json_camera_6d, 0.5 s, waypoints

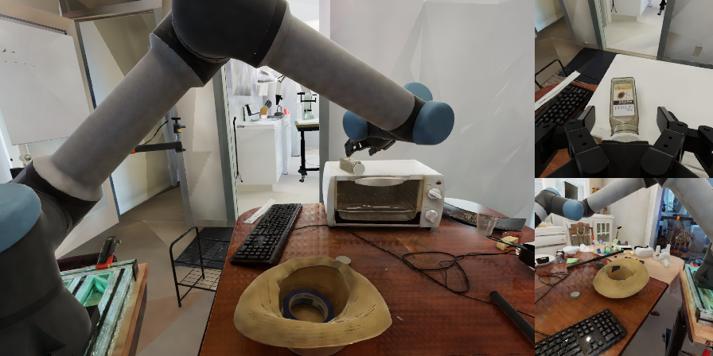R 301 -83 874, -11 34 93, 99 -7 14, 70. Camera 455, -5 -96 -28
{"arm": {"position": [0.301, -0.083, 0.874], "rotation": [-0.109, -0.938, 0.330, 0.988, -0.066, 0.141], "gripper": 0.070}}

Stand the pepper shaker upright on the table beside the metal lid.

{"arm": {"position": [0.302, -0.083, 0.876], "rotation": [-0.145, -0.937, 0.319, 0.984, -0.102, 0.147], "gripper": 0.070}}
